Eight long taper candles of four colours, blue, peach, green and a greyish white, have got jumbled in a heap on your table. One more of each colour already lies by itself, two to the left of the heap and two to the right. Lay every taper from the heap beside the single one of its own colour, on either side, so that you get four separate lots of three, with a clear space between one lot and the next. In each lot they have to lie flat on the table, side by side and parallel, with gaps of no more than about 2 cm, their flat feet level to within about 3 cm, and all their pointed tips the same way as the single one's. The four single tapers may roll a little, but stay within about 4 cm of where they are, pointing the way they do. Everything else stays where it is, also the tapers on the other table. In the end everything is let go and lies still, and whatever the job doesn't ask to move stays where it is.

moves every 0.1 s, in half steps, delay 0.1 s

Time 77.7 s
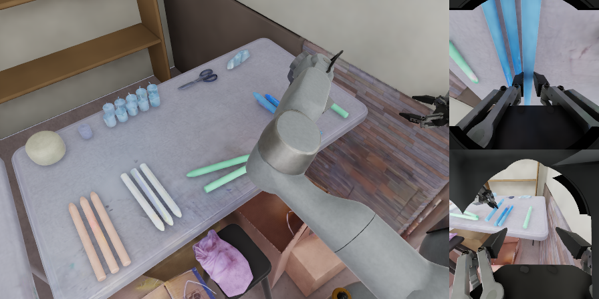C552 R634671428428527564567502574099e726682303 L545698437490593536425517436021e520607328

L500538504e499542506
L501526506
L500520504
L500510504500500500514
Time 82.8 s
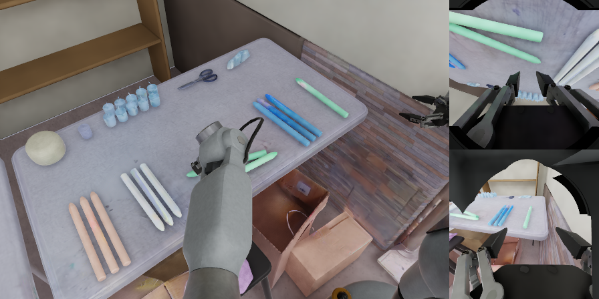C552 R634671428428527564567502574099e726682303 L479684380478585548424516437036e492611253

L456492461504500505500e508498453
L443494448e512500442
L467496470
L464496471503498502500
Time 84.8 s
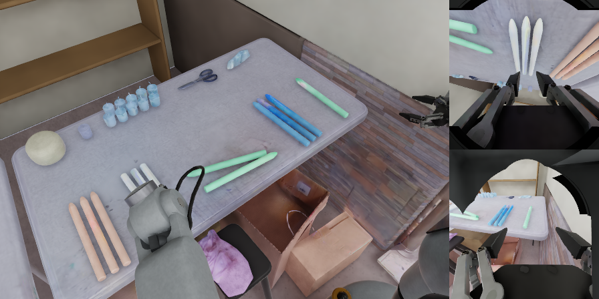C552 R634671428428527564567502574099e726682303 L447681351471579554424515437036e500617225

L484496488502500501500
L490498494
L495500497e501492498
hold
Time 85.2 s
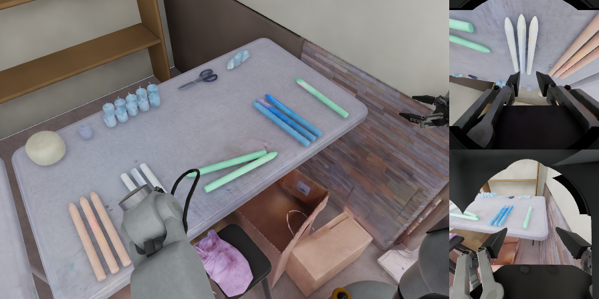C552 R634671428428527564567502574099e726682303 L445680349471578555423515437036e501618224

hold
hold
hold
hold
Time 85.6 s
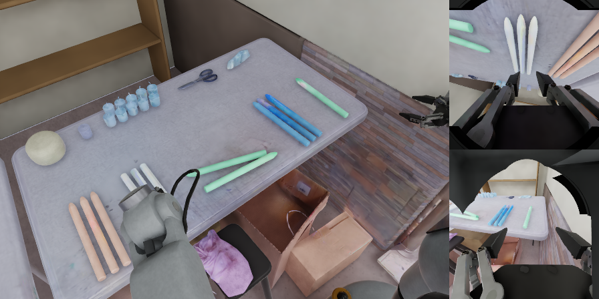C552 R634671428428527564567502574099e726682303 L445680349471578555423515437036e501617224

L510476487499500502500
L520452472498498503500
L523468474
L521500478500500504500
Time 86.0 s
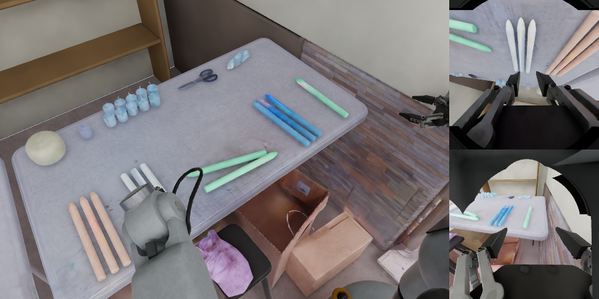C552 R634671428428527564567502574099e726682303 L447675346469578554424514436036e502615221

L520520482
L517516487
L512510491499500502500
L511510490
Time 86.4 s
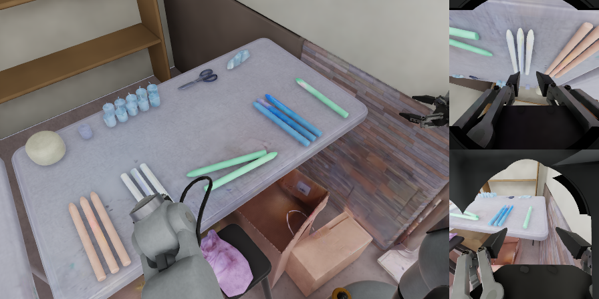C552 R634671428428527564567502574099e726682303 L449677343468578554424513436036e505617217

L512510491
L510508492499500502500
L510508492
L508504495e507432500
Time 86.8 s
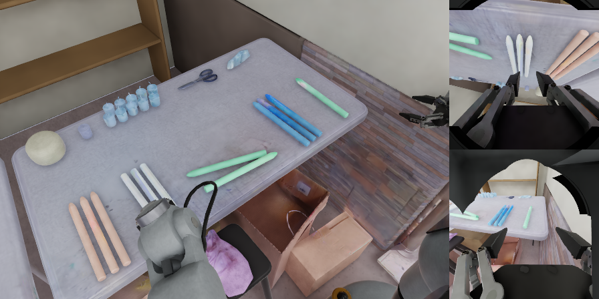C552 R634671428428527564567502574099e726682303 L451680341467578553424512436036e506619215

L504502498e503454502
L503504499
L503504499
hold
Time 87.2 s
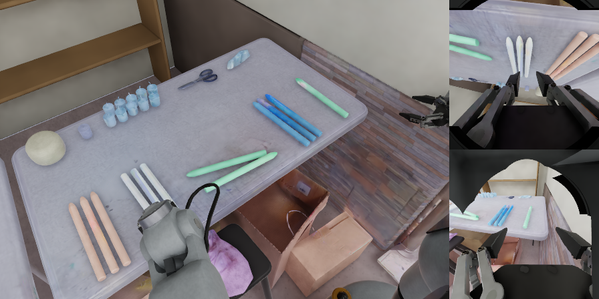C552 R634671428428527564567502574099e726682303 L451680340467578553424511436036e506610216

hold
hold
hold
R471500494503498507460
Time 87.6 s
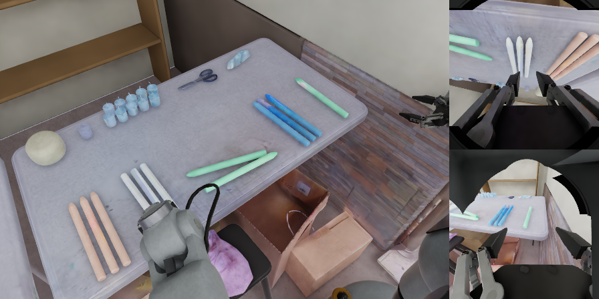C552 R634671428428527564567502574099e726682303 L452680340467578553424511436036e506610215

R442500488506496513460
R449502487504496512460e503498502
R447500486504496512467e509494508
R435506483504494512479
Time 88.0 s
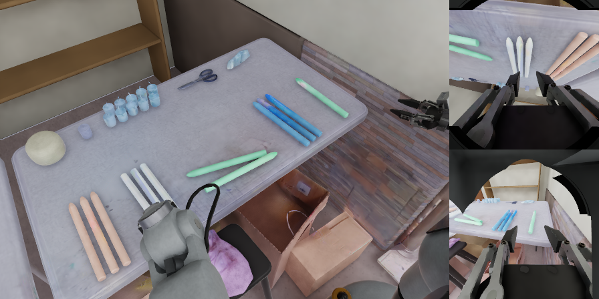C552 R626671426425519564565504575053e724683303 L452680340467578553424511436036e506610215

R423508481503492514489
R446504488504496509500
R448504489504496509500
R436502486504496509500
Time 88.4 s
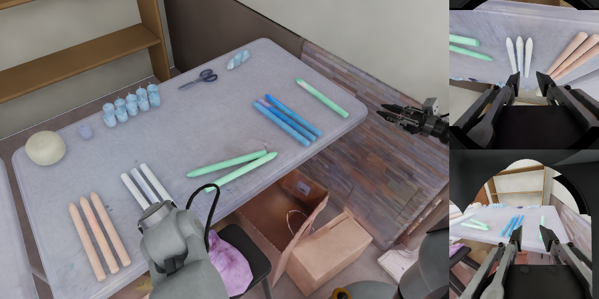C552 R613671423422511561562506578038e721686305 L452680340467578553424511436036e506610215

R425504484503496511500
R445502487504496509500
R445506487502496508500
R437506487502496508500
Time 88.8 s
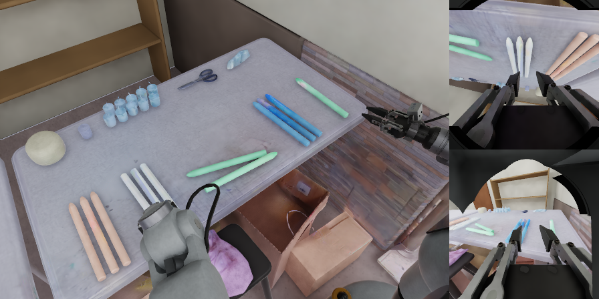C552 R601672421420504560560508580038e716690307 L452680340467578553424511436036e506610215

R423504483502494508500
R446504488501496506500
R445504487
R436506486501498503500
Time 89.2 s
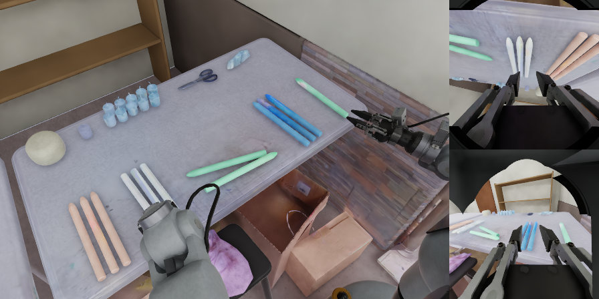C552 R590672418418500558558509581038e710695310 L452680340467578553424511436036e506610215

R423506481501494506500
R446506488e483512527
R446508488e486510531
R437506484500496500500
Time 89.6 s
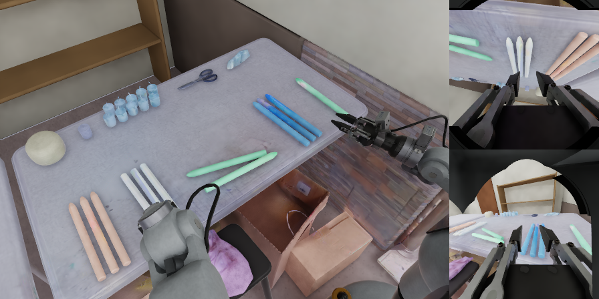C552 R578673416418498557556510582038e704698314 L452680340467578553424511436036e506610215

R424506479
R446506488
R443508486497496498500e476510535
R436510486496496495500e473510547
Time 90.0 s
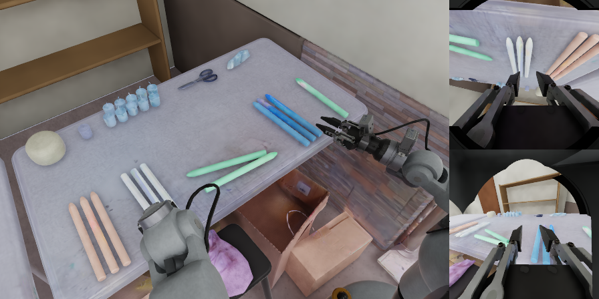C552 R567674413416497555554510583038e698701318 L452680340467578553424511436036e506610215

R424508479497494493500
R446506485499496494500
R446506485497496493500
R437510487495496490500e464506551
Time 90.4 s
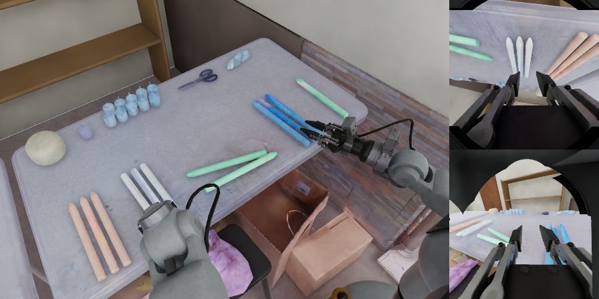C552 R554676410415503553553510584038e691703327 L452680340467578553424511436036e506610215

R425508480495494490500e457504563
R446504485498494492500
R445508483495494490500
R437512484493494484500
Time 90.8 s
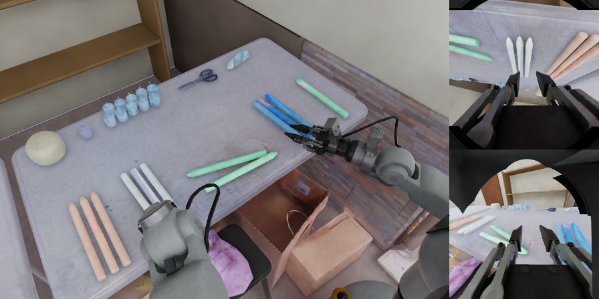C552 R543677407414509550551509586038e684704334 L452680340467578553424511436036e506610215

R425508480493492481500e441492576
R448504489496494488500e469486577
R446504488496490483500
R438516483491488476500
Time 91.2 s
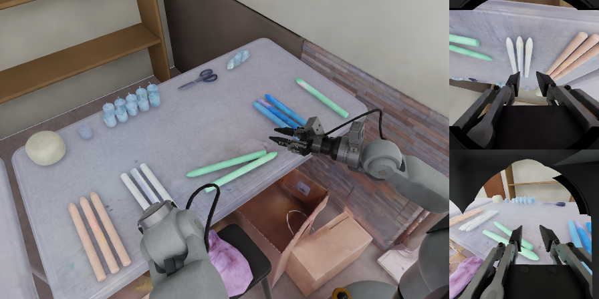C552 R530680404414523545547508588038e673702349 L452680340467578553424511436036e506610215

R438504486494490480500
R444510491498486473500e470386681
R434518481494480468500e451360674
R440506498499478467500
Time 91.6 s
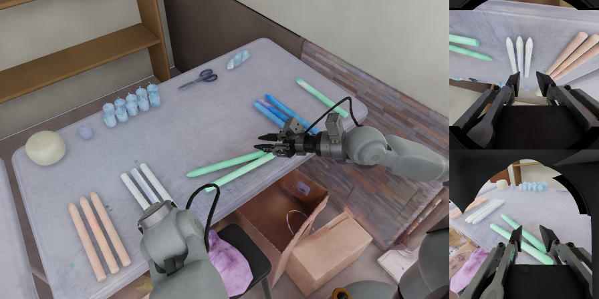C552 R520683399414538535541510591038e668690374 L452680340467578553424511436036e506610215

R447510495497476467500
R455512500497476470500e446334596
R459510505501474472500
R466512510502470473500
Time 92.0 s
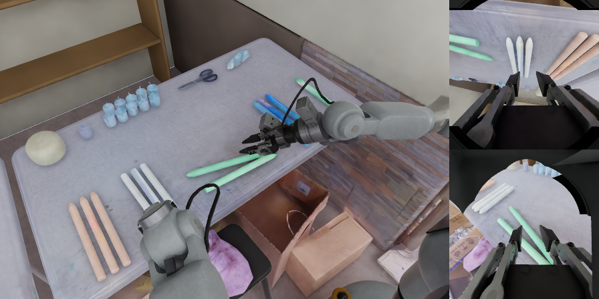C552 R507684395421559515523506597038e655655401 L452680340467578553424511436036e506610215

R468512506500470477500e446348530
R483506516502484485500
R488506516505482489500
R487512499501474487500e463430496
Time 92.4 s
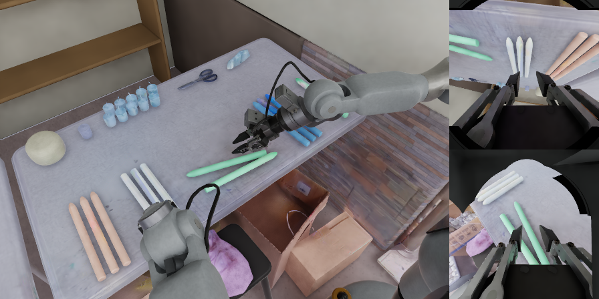C552 R502686394428569500505505600038e646631406 L452680340467578553424511436036e506610215

R485504509504482490500e465428495
R488502516506482494500
R490508505504476493500
R489506507504478493500e460446485
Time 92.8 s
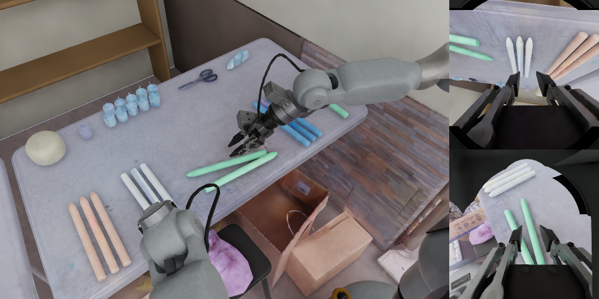C552 R500687393432573491490504599038e641621406 L452680340467578553424511436036e506610215

R485502509505474496500e456442480
R488504512508468495500
R492506516508480495500
R495500516504496498500
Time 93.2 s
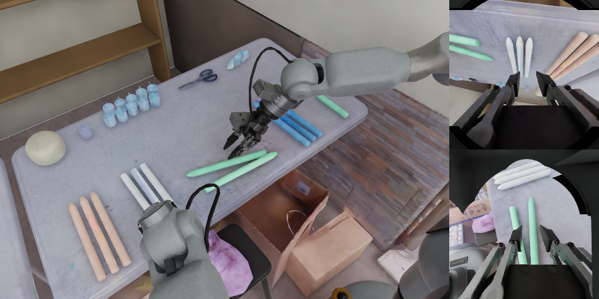C552 R497688392439576478468502595038e632611402 L452680340467578553424511436036e506610215

R499498506
hold
hold
R501524503
R500548504
